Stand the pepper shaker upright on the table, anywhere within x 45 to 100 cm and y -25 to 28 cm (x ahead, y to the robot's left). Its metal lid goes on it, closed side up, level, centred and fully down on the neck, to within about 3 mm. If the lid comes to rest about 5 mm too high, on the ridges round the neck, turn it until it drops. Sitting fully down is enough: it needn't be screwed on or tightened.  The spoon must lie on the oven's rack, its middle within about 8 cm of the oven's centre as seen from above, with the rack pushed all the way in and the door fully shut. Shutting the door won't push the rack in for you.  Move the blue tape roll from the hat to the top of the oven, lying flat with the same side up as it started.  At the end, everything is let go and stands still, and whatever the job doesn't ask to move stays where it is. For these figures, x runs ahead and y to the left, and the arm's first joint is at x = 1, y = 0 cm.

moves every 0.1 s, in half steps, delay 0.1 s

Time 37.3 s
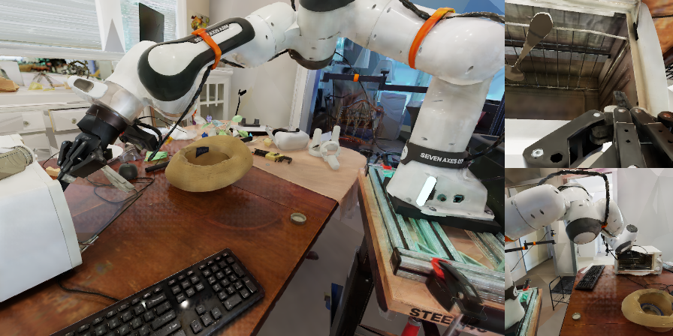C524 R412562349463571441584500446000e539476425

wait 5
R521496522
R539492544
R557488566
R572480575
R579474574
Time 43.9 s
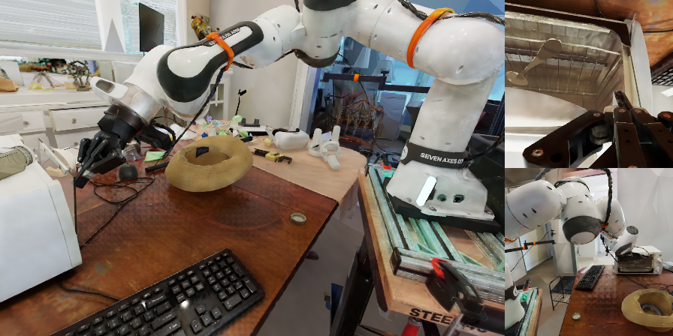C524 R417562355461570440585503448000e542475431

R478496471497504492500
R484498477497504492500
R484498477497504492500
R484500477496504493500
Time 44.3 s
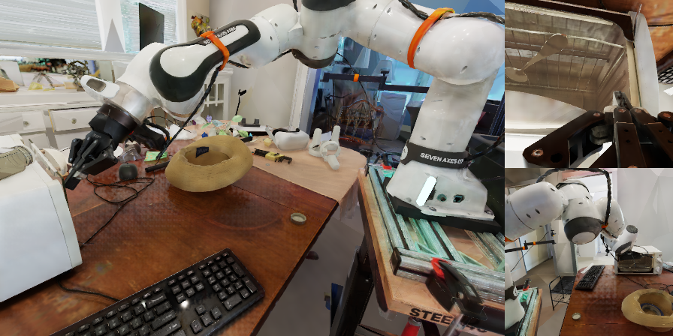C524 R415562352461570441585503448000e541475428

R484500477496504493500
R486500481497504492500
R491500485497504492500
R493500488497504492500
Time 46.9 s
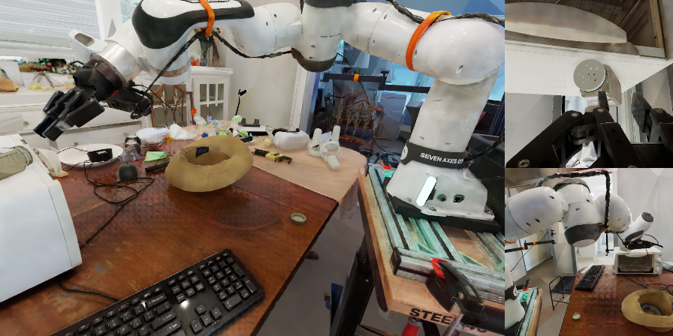C524 R405538358463560430588500453030e542477431

R488488503495494503523
R489488505495494503517
R489488505497494502530
R487488506497494502521
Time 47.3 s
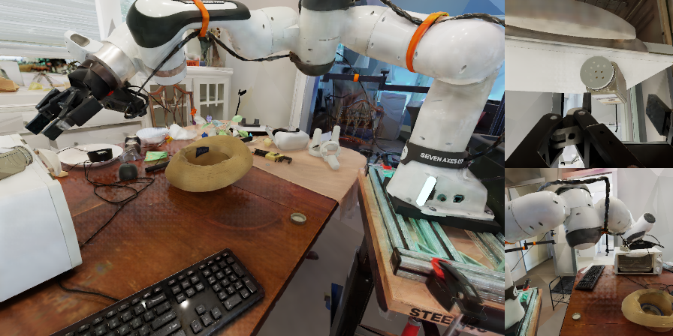C524 R403538358463559428589499454058e541479429

R491488505498494504513
R496488505498494504500
R500490504497494502500
R505490504497494502500
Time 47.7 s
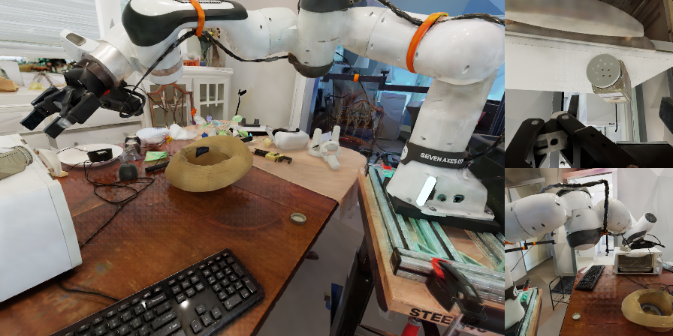C524 R401538358463559428589499454079e539480427

R506490506497496502500
R506488506498496504500
R506490506
R506492506
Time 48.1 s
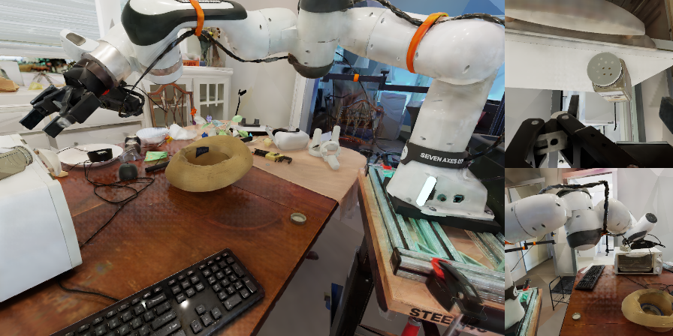C524 R400537358463558427589500455079e539480427

R507496503
R506500501
R506502499
R505502497
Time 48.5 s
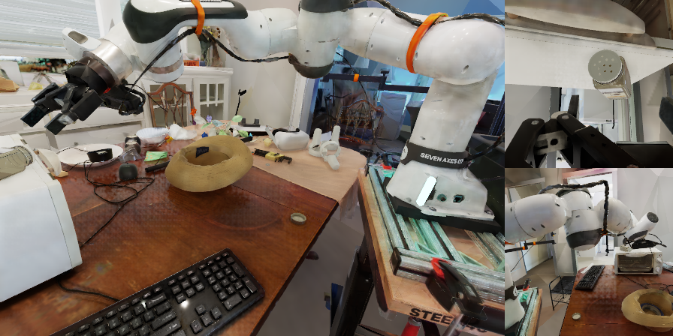C524 R401537359464557427590500456079e540480428

R505502497
R503500498
hold
hold
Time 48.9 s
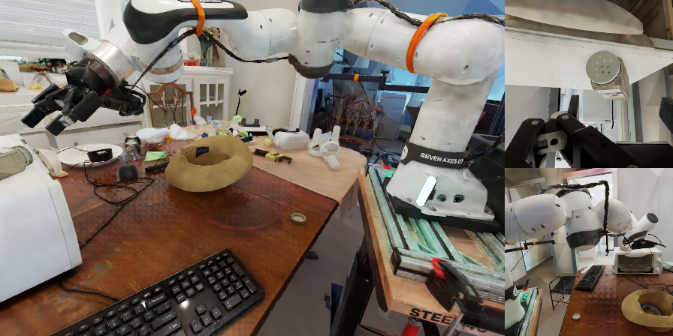C524 R401537358464557426590500456079e540481428

hold
hold
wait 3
R491514482495494503500
R481530462487488506500
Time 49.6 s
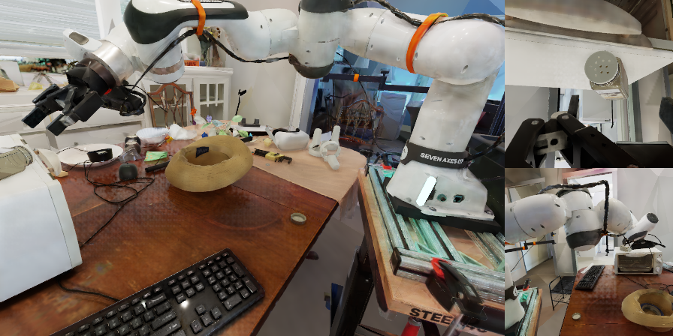C524 R401537358464557426590500456079e540481428

R474544446484486505500
R466552441486488504500
R462552446489492502500
R465540458492496503500
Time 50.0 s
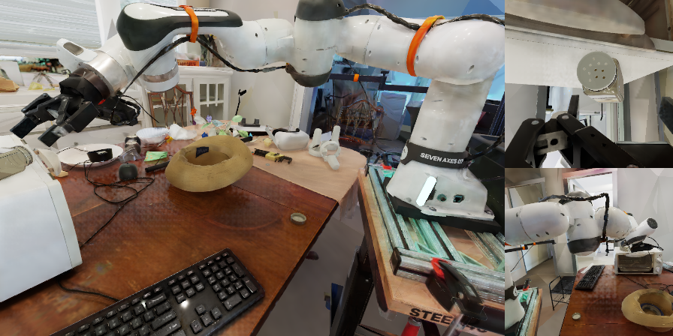C524 R400541351468553421593500462079e537487423

R469530470496498500491e475528429
R475522478496498500491e480516437
R479520485499498498494
R481518488
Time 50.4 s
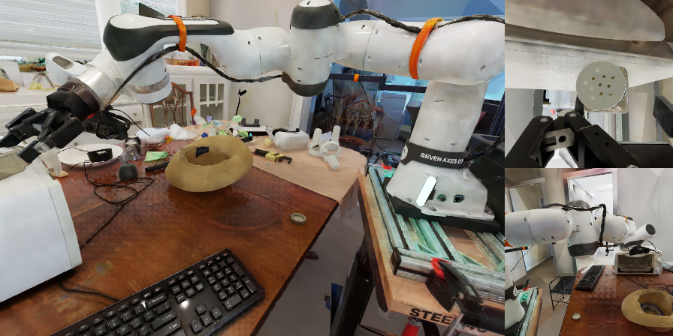C524 R397545345468549419593500463069e534491416

R484516489
R484516489
R485520488
R486522490
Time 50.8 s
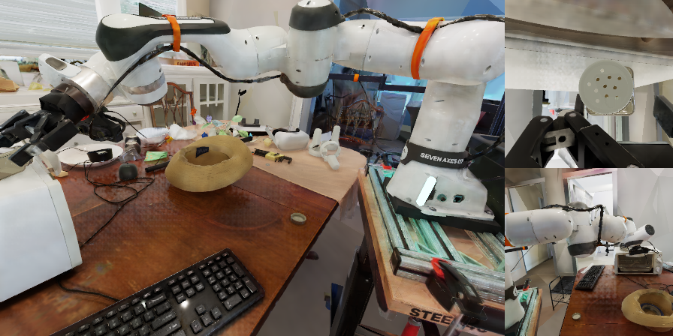C524 R396546343468549419593500463070e533492412

R489522493
R492518498e493504469
R494516501e494500475
R496512505
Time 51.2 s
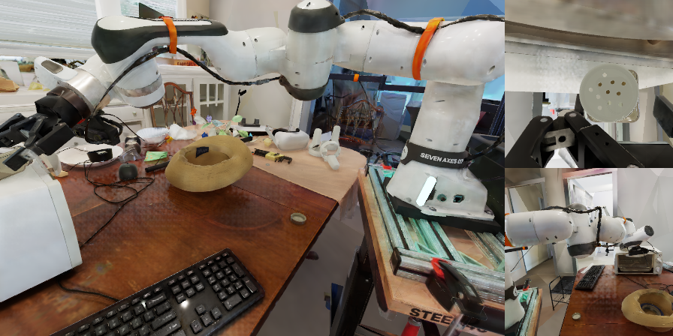C524 R395547341468548418593499463070e532493409

R494506506
R495502503506500499500
R495500503
hold
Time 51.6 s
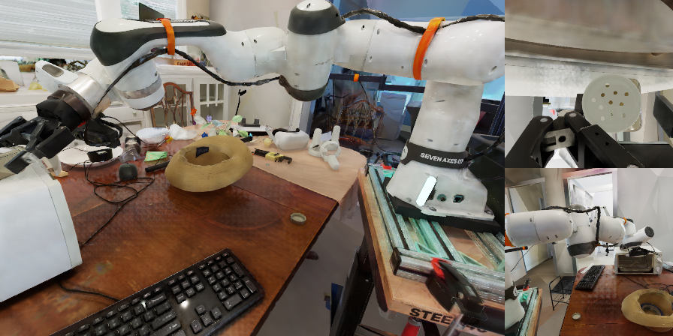C524 R395549342468549419593499463070e532493407

hold
hold
R502504503
R503504501
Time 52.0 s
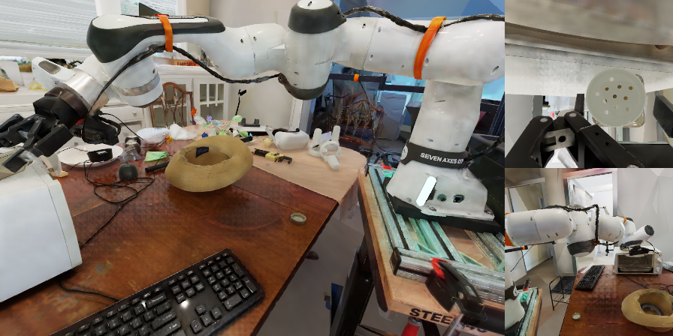C524 R394548342468550420593500463070e532493406

R502504499
hold
hold
R502502499499500498460
R502502499500500500460
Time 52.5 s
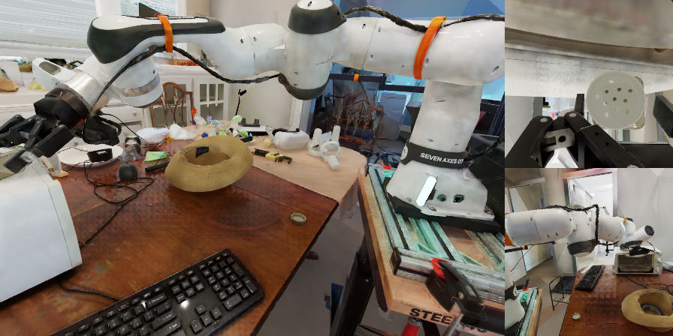C524 R394548342468550420593500463068e532493406

R502502499500500500460
R502502499500500500460
R502502499500500500460
R502502499500500500460
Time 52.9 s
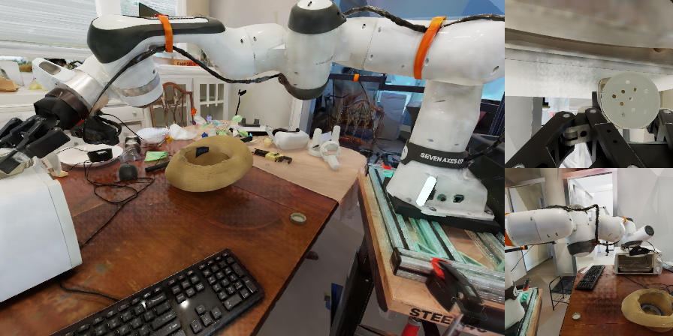C524 R394548342469550420593500463041e532493406

R502502499500500500460
R503470501500500500460
R507436503
R536414525506500499490
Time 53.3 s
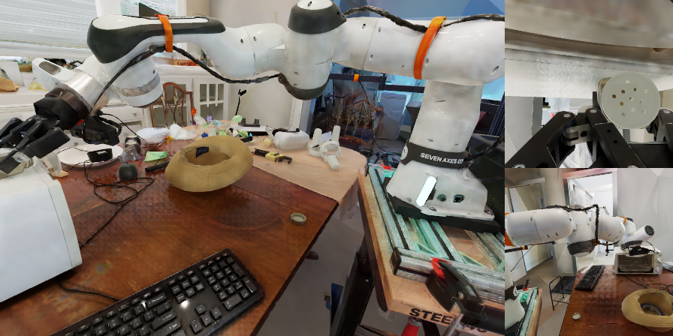C524 R394548342469550420593499463041e532491407

R567398548514500496490
R590412562518498496490
R606434569522496494490
R613458564524496492490
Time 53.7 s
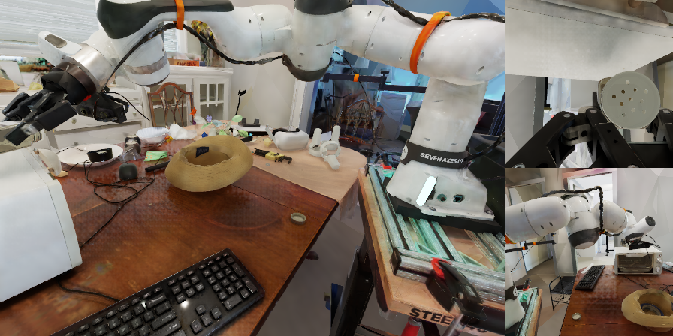C524 R399536348469553421593499463041e535481418

R589478541518498496490
R586488536522500494490
R585492534525500494490
R589492541529500494490
